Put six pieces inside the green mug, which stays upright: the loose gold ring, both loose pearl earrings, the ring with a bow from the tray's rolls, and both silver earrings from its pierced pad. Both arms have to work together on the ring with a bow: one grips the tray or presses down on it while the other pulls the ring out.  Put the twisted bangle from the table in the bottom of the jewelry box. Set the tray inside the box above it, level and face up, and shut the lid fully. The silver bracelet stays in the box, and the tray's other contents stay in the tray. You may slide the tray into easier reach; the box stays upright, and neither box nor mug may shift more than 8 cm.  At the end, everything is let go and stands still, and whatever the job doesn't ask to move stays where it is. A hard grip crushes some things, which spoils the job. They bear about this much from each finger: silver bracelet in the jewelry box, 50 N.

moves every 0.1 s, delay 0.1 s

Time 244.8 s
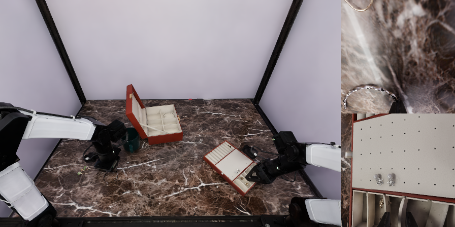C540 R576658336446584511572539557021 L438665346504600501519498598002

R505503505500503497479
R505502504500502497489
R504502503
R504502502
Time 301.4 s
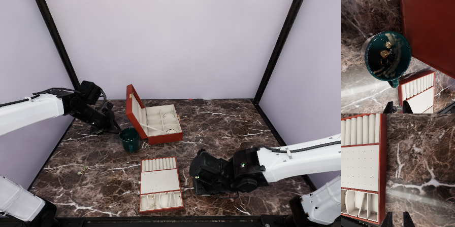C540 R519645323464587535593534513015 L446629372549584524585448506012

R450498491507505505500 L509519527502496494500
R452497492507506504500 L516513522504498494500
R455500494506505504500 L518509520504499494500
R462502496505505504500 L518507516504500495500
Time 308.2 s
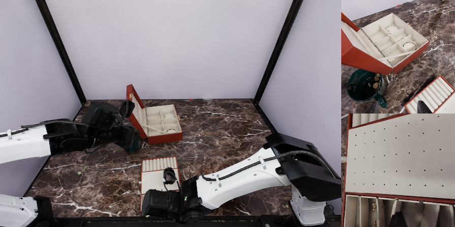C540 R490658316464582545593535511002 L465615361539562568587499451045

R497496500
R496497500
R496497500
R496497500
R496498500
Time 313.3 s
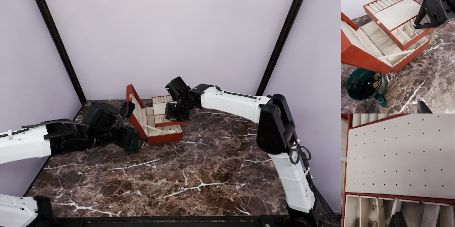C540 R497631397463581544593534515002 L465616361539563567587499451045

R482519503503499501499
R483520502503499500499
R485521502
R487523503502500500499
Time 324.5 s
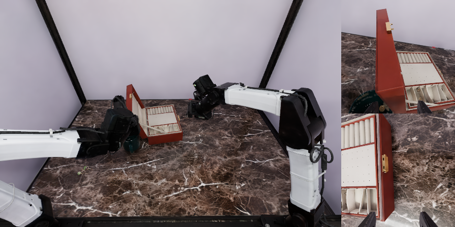C540 R525634403464584541593534511053 L460615378509538592598478500045

R516488509506495504500 L497507511
R511489506505495504507 L498505510
R507490506505495504507 L499505511
R506490507505495504505 L499505511
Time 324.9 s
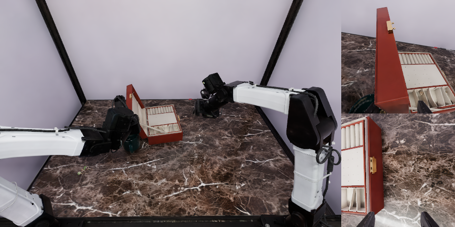C540 R532632404464584541593535512057 L459616381508538592598478500045

R508491507505496504500 L499504511
R507491507505496503500 L499502510
R506491506505496503500 L499500510
R506490506505496503500 L499500510
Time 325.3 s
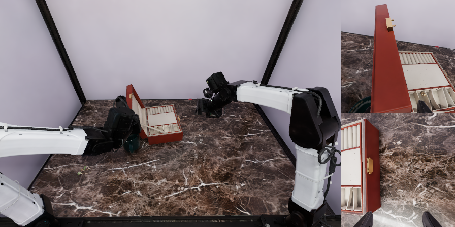C540 R535632405463584541593535512060 L459618383508539592598479500045

R505491505505496503500 L498501509
R503492505505497503500 L498500507
R500493504505497503500 L498500506
R498494504504496503500 L498499505
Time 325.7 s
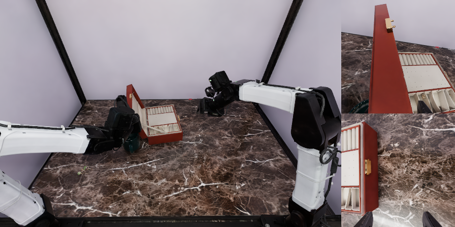C540 R537631405463583541593535513060 L459618384508538592598479500045

R498494504504496503500 L498500505
R497493505505496503500 L498500504
R498493505504497503500 L498500504
R498494504504498503500 L499500502
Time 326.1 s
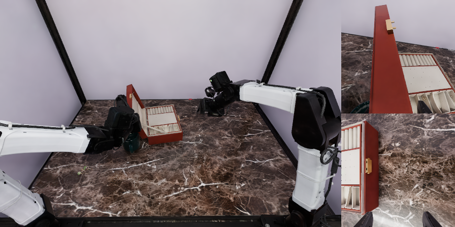C540 R537631405461583541592536515060 L459618385508538592598479500045

R498495504503499502500
R499498502
hold
hold
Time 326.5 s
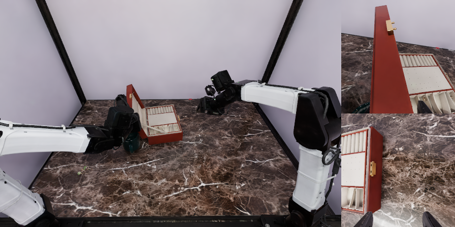C540 R537629406459580543591537518060 L459618386508538592598479500045

R500502499
R500502499
R500502499
R501502499
R501502499
R500502499
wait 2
L507498501499500506500
L515495502499500512500
L523494503500500520500
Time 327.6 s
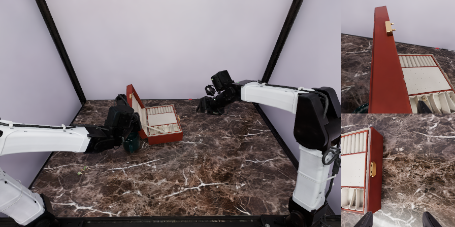C540 R537629406459580543591538518060 L460617386508538592598480500045

L526498501500499526500
L526501499502499530500
L523504499503499532500
L520506499505500533500
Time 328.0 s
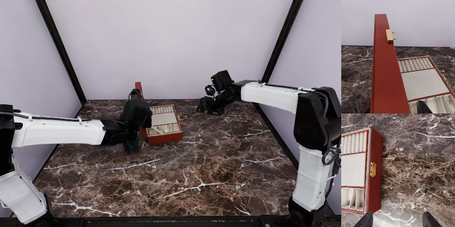C540 R537629406459580543591538518060 L470614389502536593600497498045

L520505500506500533500
L521504501507501532500
L524501502508501530500
L525501502509502529500
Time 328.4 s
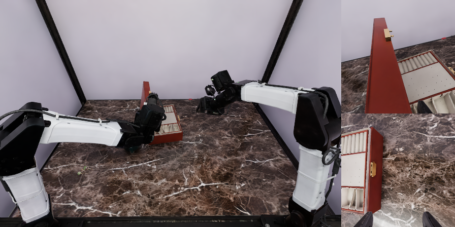C540 R537629406459580543591538518060 L478617390495532595596527496045

L525501501509503529500
L525503501509504528500
L525504501508505528500
L525505501508505527500
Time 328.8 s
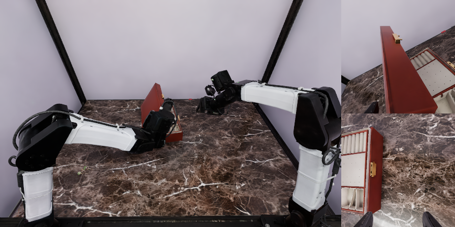C540 R537629406459580543591538518060 L486620392493524597585552493045

L525506501508506527500
L525508500507506527500
L524510500507507526500
L524512500506508526500
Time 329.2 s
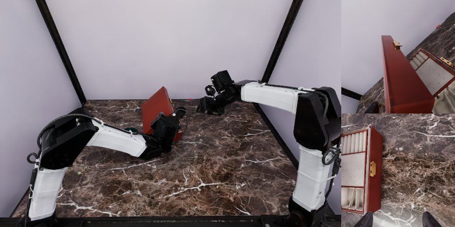C540 R537629406459580543591538517060 L494625394495518598568573490045

L523514499505509525500
L523516499504511525500
L523517499503511525500
L518511497503509518500
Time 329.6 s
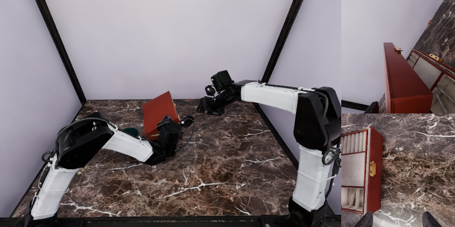C540 R537629406459580543591538517060 L499631395499514599546588488045

L516510497502509516500
L514508496502508513500
L514508496502508512500
L513509497501507510500
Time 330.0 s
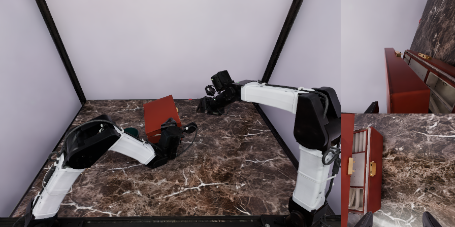C540 R537629406459580543591538517060 L502636395503514599529595486045

L512508497501507508500
L511505497501506507500
L510503497501506506500
L510504498501506505500
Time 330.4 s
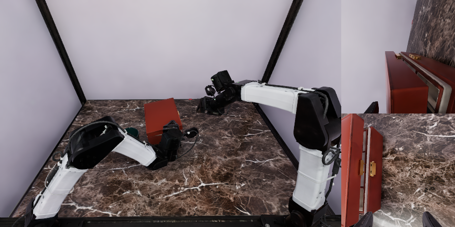C540 R537629406459580543591538517060 L504640395506515599518597484045

L510505498501506505500
L509503498501505503500
L508502498500504502500
L508502498500504500500
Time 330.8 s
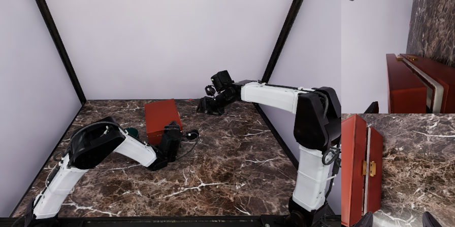C540 R537629406459580543591538517060 L505641395508515599512598485045

L507502498499504500500
L507502498499503499500
L507502498499503499500
L507502498499503499500
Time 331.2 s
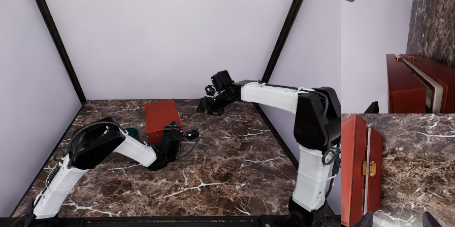C540 R537629406459580543591538517060 L505641395508515599511598485045

L505502498
L504502498
L503502498
L503502498
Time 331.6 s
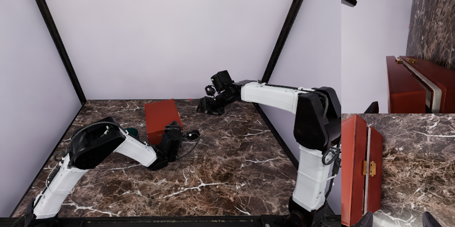C540 R537629406459580543591538517060 L506641395510515598511598484045

L502502498
L501502498
L500502498
L500502498
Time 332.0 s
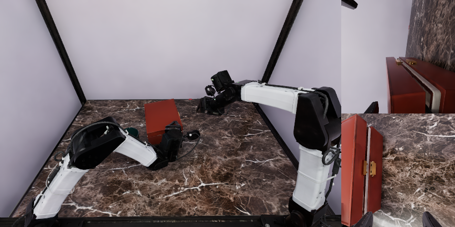C540 R537629406459580543591538517060 L507641395510515598512598484045

L500502498
L499501493
L498501488
L497500483
L495499479
L491497477
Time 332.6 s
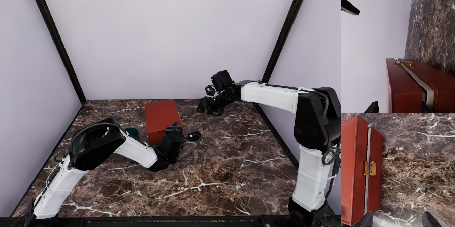C540 R537629406459580543591538517060 L508641393512515598513598483045

L488495475
L485486474501498501509
L482478476502496500509
L480469481503494498506
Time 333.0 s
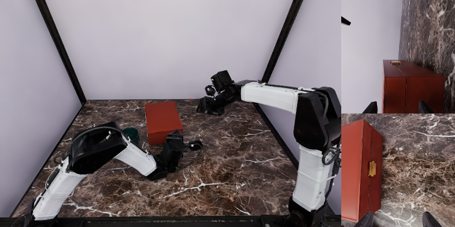C540 R537629406459580543591538517060 L510646384516518597508598480051

L480466487503493497500
L480470490503493497506
L480477492503493499506
L479481493502493500505
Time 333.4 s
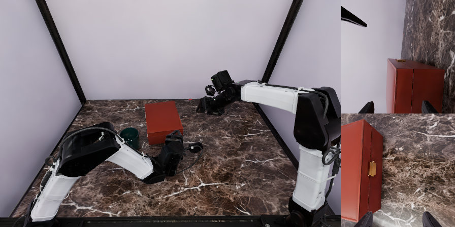C540 R537629406459580543591538517060 L509641379517517597510598481057

L480482493502493500500
L481480493502493499500
L481478494503493499500
L481479495503493499500
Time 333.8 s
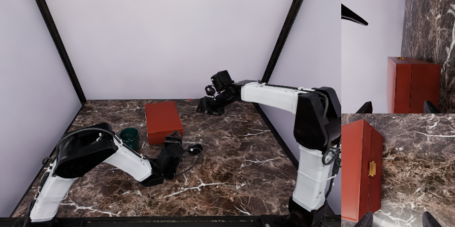C540 R537629406459580543591538517060 L508641376517517597509598481059

L481482498502493500500
L482482500502494499500
L483482502502494499500
L483482502502494499500
